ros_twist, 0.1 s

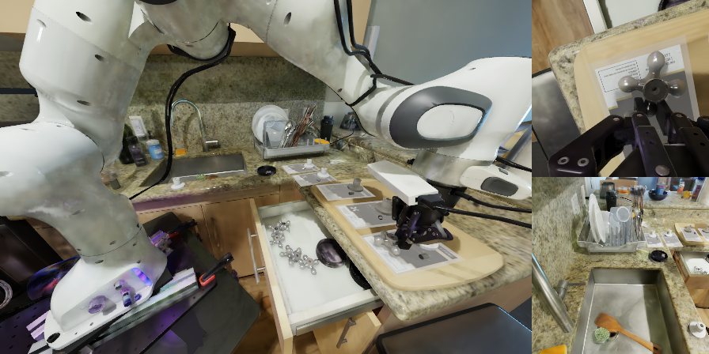R 447 -500 222, -4 3 -100, 81 58 -2, 15. Camera 41 -440 534, 66 60 -46, 66 -75 -2

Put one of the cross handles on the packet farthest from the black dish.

twist: {linear: {x: 0.001, y: -0.003, z: -0.003}, angular: {x: 0.00, y: 0.00, z: 0.00}}
gripper: {position: 0.000}
